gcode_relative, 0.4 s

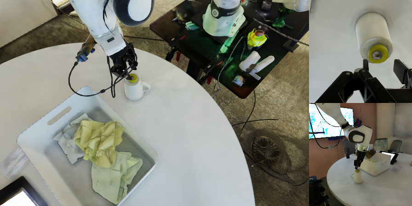R 515 -21 148, -14 26 -96, -88 -47 0, 47. Camera 745 374 773, -30 -34 -89, -75 67 0

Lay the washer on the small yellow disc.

G91 G1 X3.8 Y-6.8 Z40.6 A-0.1 B0.1 C0.0 S61.9
